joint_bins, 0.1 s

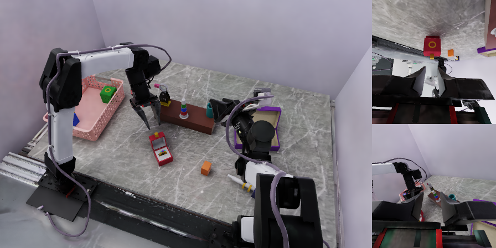R joints 14 73 21 67 -27 30, 324 -128 248, 72 65 24, 69 -62 -38, 48. L joints -22 116 95 -83 28 -64, 258 85 130, -36 -37 -86, 71 -70 0, 35. Camera -211 -204 799, 59 21 -78, 33 -95 -1

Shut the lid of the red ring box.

128 128 128 128 128 128 140 128 128 127 129 128 128 103
